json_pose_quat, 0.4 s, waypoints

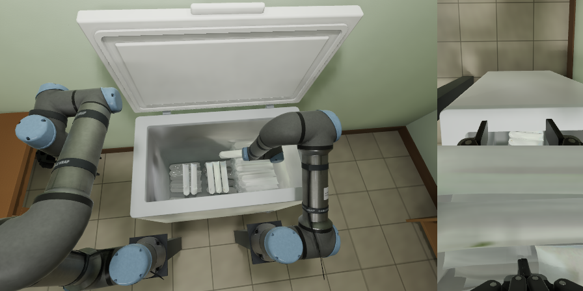R 529 -382 423, 2 6 -100, 0 100 6, 0. L 351 409 910, 0 0 -100, 100 0 0, 64. Camera 78 1 1688, 38 -9 -92, -11 -99 5
{"right": {"position": [0.529, -0.382, 0.423], "rotation": [0.009, 0.000, 0.999, 0.032], "gripper": 0.000}, "left": {"position": [0.351, 0.409, 0.910], "rotation": [0.001, -0.708, -0.706, 0.001], "gripper": 0.064}}

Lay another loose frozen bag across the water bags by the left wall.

{"right": {"position": [0.529, -0.389, 0.448], "rotation": [0.010, 0.000, 0.999, 0.034]}}
